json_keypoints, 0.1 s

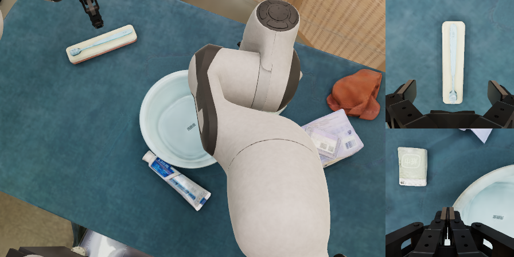R 608 -62 145, -2 2 -100, -94 34 2, 1. L 657 360 173, 0 1 -100, -70 -71 -1, 85. Camera 234 -77 1030, 26 11 -96, 38 -93 0
{"right": {"points": [609.9, -65.1, 264.7, 617.7, -65.9, 144.5, 597.8, -58.6, 145.0]}, "left": {"points": [656.5, 359.6, 293.0, 619.8, 323.3, 172.6, 693.7, 397.6, 173.3]}}

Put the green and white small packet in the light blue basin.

{"right": {"points": [615.6, -76.6, 263.6, 642.3, -84.7, 143.0, 585.0, -63.4, 144.3]}, "left": {"points": [656.6, 359.5, 293.1, 619.9, 323.3, 172.8, 693.8, 397.7, 173.5]}}
